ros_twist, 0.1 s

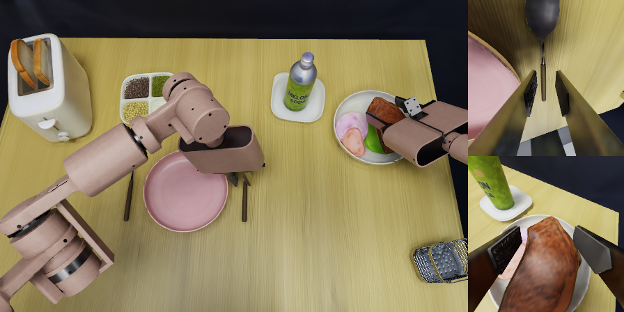R 645 -313 98, 69 33 -64, 49 -87 9, 71. L 484 15 52, -15 -28 -95, -1 -96 28, 25. Camera 261 -3 802, 35 5 -94, 4 -100 -4

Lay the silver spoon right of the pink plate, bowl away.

right_twist: {linear: {x: -0.114, y: 0.191, z: 0.001}, angular: {x: -0.04, y: 0.07, z: 0.19}}
right_gripper: {position: 0.060}
left_twist: {linear: {x: -0.010, y: 0.134, z: 0.152}, angular: {x: 0.09, y: 0.07, z: 0.08}}
left_gripper: {position: 0.031}
